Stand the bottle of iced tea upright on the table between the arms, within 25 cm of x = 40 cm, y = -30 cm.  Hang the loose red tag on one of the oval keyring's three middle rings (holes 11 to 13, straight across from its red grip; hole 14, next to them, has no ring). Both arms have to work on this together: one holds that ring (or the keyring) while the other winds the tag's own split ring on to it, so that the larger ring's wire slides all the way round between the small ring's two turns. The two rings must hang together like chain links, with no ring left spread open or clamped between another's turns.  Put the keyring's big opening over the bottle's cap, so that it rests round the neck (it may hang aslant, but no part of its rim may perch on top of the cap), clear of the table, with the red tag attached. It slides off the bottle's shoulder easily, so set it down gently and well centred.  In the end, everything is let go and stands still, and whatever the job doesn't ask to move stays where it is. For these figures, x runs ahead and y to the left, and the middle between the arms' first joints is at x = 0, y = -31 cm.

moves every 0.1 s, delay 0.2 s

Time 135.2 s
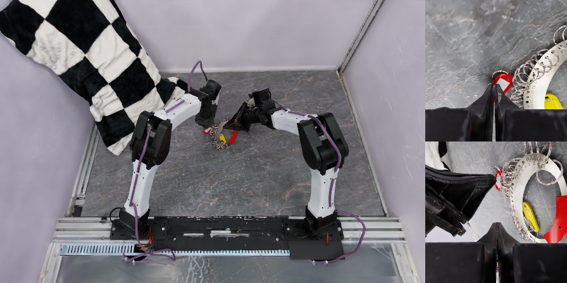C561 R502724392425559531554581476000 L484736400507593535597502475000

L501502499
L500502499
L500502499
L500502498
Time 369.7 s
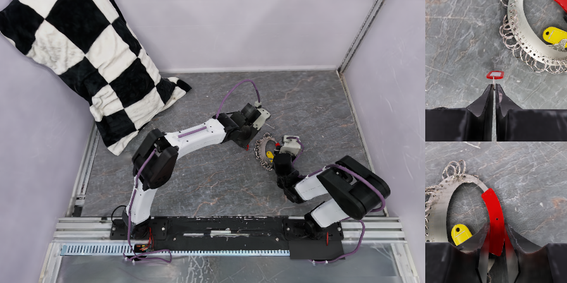C561 R559736367513538592599502485018 L524723372541583538568500427001

R499512494494496498490
R499512494494496498490
R499512494494496498490
R499512494494496498490
R499512494494496498490
R499512494494496498490
R499512494494496498490
R499512494494496498490
R499512494494496498490
R499512494494496498490
R499512494494496498490
R499512494494496498490
R499512494494496498490 L496499498504500496499
R499512494494496498490 L491499496507500493499
R499512494494496498490 L484496493513500487499
R499512494494496498490 L483491493517500482499
R499512494494496498490 L485486498521500478499
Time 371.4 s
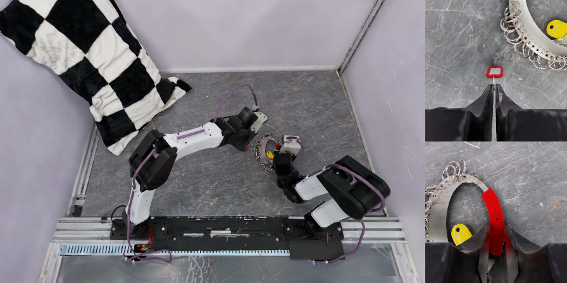C561 R559736367513538592599502485018 L521726370542582539568500427001

R499512494494496498490 L492474506525500473499
R499512494494496498490 L497465511528500470499
R499512494494496498490 L499462512528500470499
R499512494494496498490 L505463513524500475499
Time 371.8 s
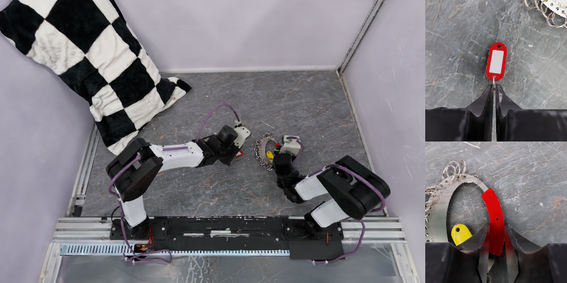C561 R559736367513538592599502485018 L510733362551572547568499427001

R499512494494496498490 L507463513522500477499
R499512494494496498490 L507463513521500479499
R499512494494496498490 L502467509519500481499
R499512494494496498490 L501469508517500483499
